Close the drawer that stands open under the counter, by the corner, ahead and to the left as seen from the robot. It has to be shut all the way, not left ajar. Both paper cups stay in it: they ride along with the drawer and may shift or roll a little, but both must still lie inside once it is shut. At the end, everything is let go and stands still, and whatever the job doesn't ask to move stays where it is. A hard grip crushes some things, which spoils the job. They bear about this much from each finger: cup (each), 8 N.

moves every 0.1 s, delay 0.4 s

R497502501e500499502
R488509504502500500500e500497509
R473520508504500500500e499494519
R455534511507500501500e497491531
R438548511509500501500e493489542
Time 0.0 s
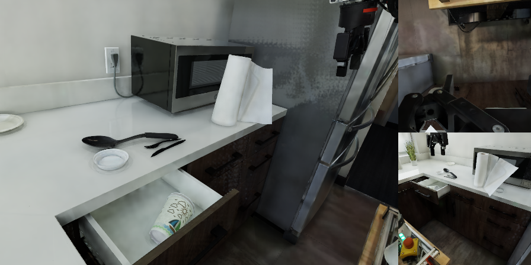C525 R606524408522597498427516434089e669462321

R424561506510500502500e485487551
R412571495511500503500e476487555
R404579481512499505500e465489555
R401585463512498507500e455491550
R403589445511497509500e447494542
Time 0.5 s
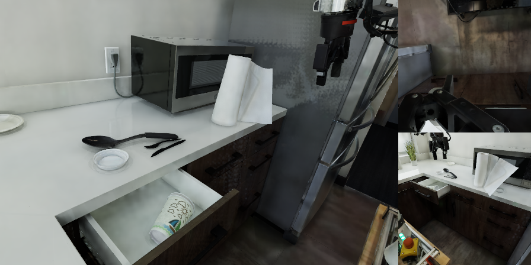C525 R586538410520598508428520434089e665460331

R434564457507498507500e459497527
R441564446506498508500e455500520
R445565435505497510500e452502512
R446572416504496512500e447504505
R456577401502494512500e443507496
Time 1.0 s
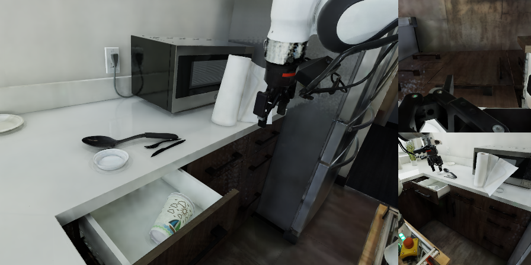C525 R553568393511597520429522433089e652457345

R470574399500494511500e444509488
R483565408498495509500e451510483
R492553422497496508500e460510482
R497539440497497506500e471508484
R499525461498499505500e482506487
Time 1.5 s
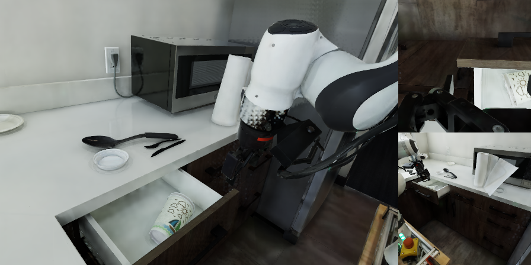C525 R537591363496597523432515428089e636458347

R499512481499500503500e491503492
R498503495
R498499501
R498498503
R498498502
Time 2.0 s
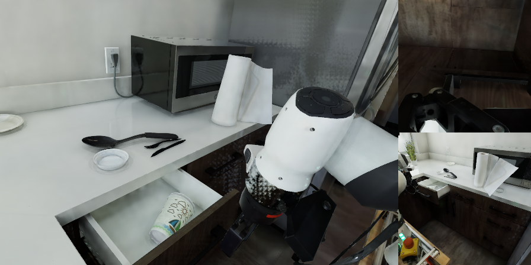C525 R536607339489597520435508424089e624461341

R499498500
hold
hold
hold
hold
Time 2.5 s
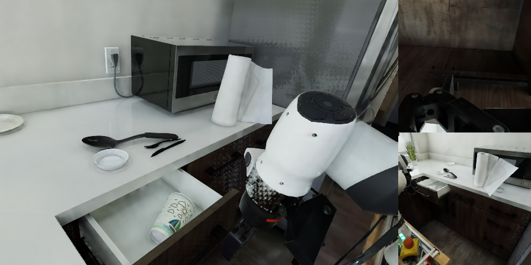C525 R535607340489597520435508425089e623461341

hold
hold
hold
hold
R500507500
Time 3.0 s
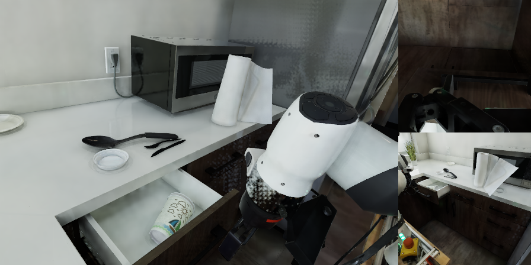C525 R535607340488597520434507425089e622462340

R500515501
R499529502
R497543504
R495540504
R492546506
R487548508
R484542508
R479544512
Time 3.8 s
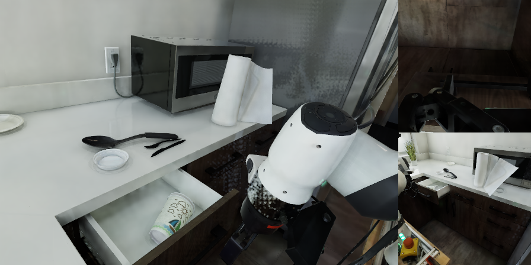C525 R537615340487597519434506425089e617464339

R475547515
R477538514
R474535518
R471530521
R469523523
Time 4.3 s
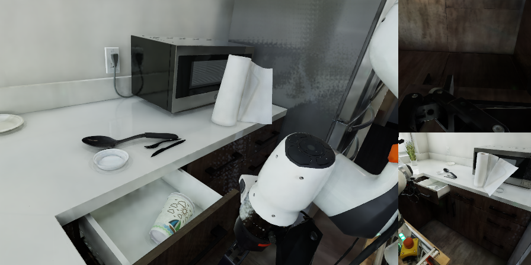C525 R535626342488598519434506425089e606470335

R468517523
R467514523
R467512523
R464511526
R457509534
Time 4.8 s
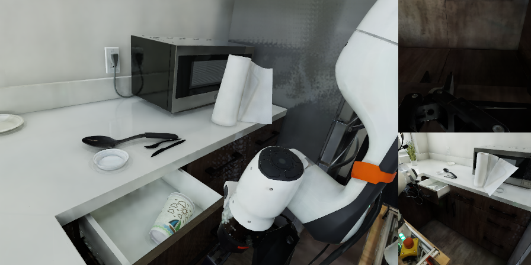C525 R526634349487597520433506426089e597477336

R451509539
R448509542
R454509536
R455509535
R455510535
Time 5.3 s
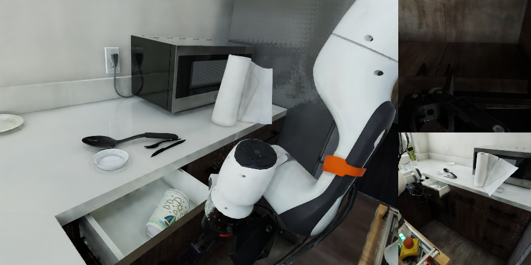C525 R517634357487597519433506426089e592481341

R461510529
R459510531
R459510530
R464510526
R465510524
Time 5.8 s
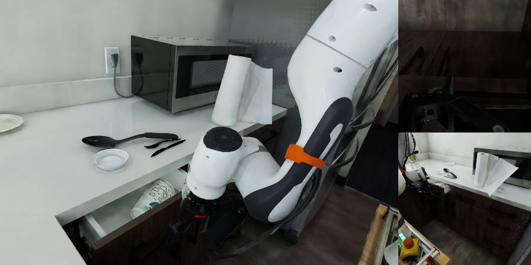C525 R506634368487597520433507426089e588485347

R468510522
R471510519498498498500
R476510514498498498500
R478510512498498499500
R480510510498498499500
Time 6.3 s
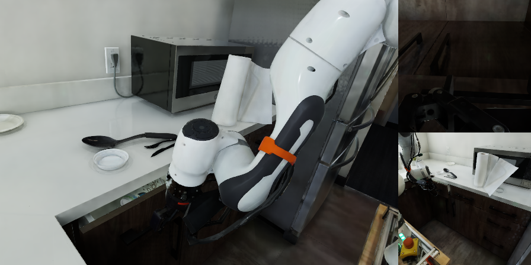C525 R496634376487597521433507426089e585489351

R482510509498498498500
R482511509498498498500
R484511507498498498500
R484510507498498499500
R484510507498498499500
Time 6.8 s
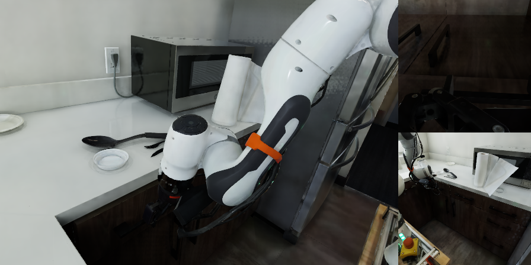C525 R492634380487597521433507426089e583492354

R485510506498498499500
R486510505497498498500
R487510503497498498500
R489510502497498498500
R489510502498498499500
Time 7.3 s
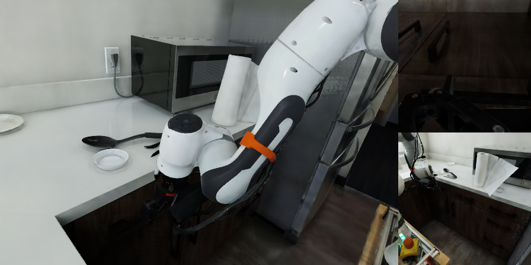C525 R490634382487597522433508426089e583493355

R490511501498498499500
R490510501498498499500
R491510502498498499500
R492507503
R494503503
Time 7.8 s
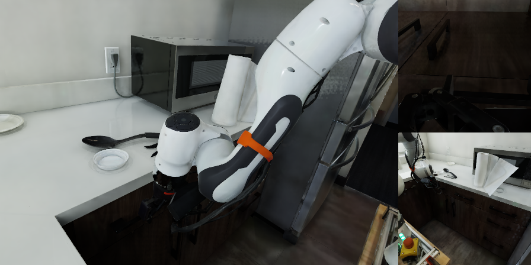C525 R489635382488597521433508426089e582495355

R496499503
R496496503
R497496503
R496496503
R496496503
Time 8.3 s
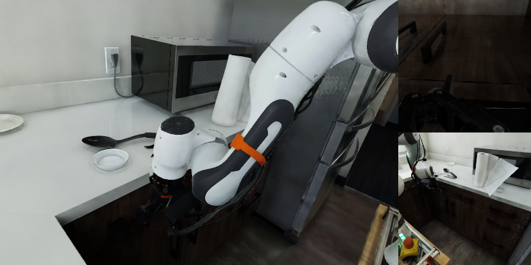C525 R487638382489597519434507426089e581497356

R496496504
R496496503
R496495503
R496496503
R502495499
R507495494
R517489485
R527484476
R528484476
R538474471
R545466469
R546459471
R546454474
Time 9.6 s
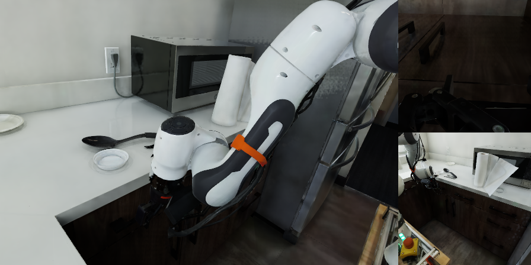C525 R488636378488598518435506424089e582494355

R540464481501503500500
R535476488501503499500
R532488493501504499500
R528495494501504498500
R526498494501504498500
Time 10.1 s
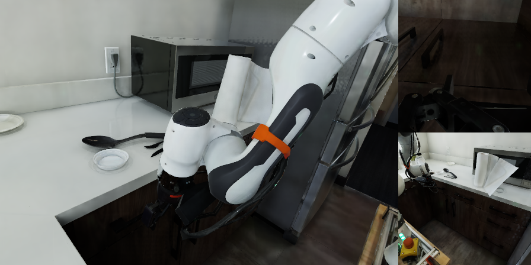C525 R494625371486597518437505423089e588486352

R523498494501503499500
R521497494501503499500
R519498495501503499500
R514501496
R509503498
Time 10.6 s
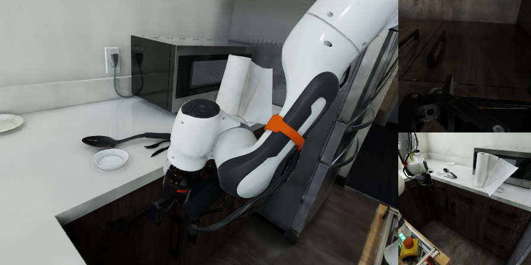C525 R497623371487597519436506423089e591482351

R504504500
R499503501
R497502502
R496502501
R496502500
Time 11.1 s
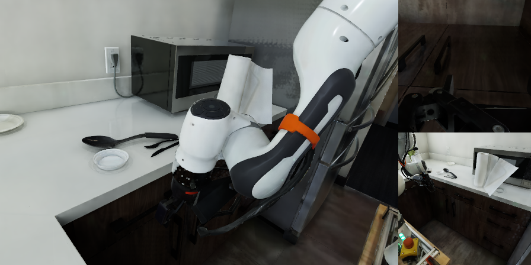C525 R502622369488597520434507425089e594480349

R496502500
R496502500
R496502500
R496502500
R497502500
R497502500
R497502500
R498502500
R498502500
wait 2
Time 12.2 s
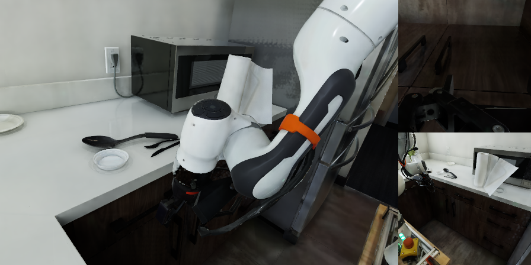C525 R502622370488597520434507425089e594480349

hold
hold
hold
hold
hold
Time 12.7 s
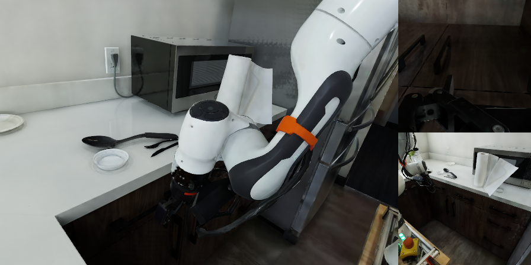C525 R501623370488597520434507425089e593480349

done
